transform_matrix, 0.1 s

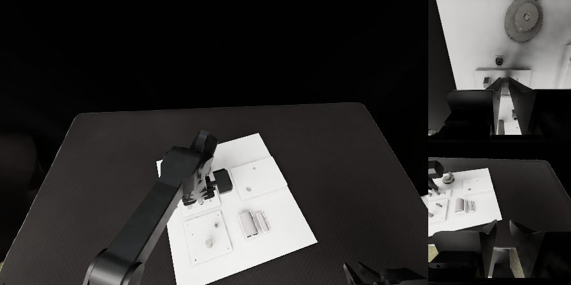R 281 -210 144, 72 6 -70, 9 -100 0, 23. L 452 119 41, 8 2 -100, 32 -95 0, 9. Camera 273 48 605, 55 5 -84, 3 -100 -3
right matrix: 0.694 0.086 0.715 0.281 0.059 -0.996 0.063 -0.210 0.718 -0.002 -0.696 0.144; gripper: 0.023
left matrix: 0.943 0.322 0.080 0.452 0.322 -0.947 0.022 0.119 0.083 0.005 -0.997 0.041; gripper: 0.009

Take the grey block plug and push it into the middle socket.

right matrix: 0.693 0.087 0.715 0.281 0.058 -0.996 0.064 -0.210 0.718 -0.003 -0.696 0.144
left matrix: 0.944 0.321 0.079 0.451 0.321 -0.947 0.022 0.117 0.082 0.005 -0.997 0.039; gripper: 0.000
